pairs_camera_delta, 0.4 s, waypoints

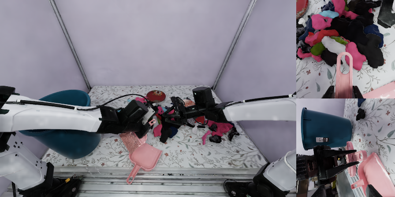R 90 91 526, -95 25 20, 31 61 72, 49. L -6 137 551, 47 24 85, 62 60 -51, 21. Camera 579, -1 -77 -64

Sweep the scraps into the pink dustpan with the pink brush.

R: position x=-24 y=+1 z=+10 rotation rx=+1.4 ry=+0.5 rz=+1.7 grip=-1 | L: position x=+21 y=-30 z=-21 rotation rx=+3.4 ry=+4.7 rz=-4.0 grip=-21
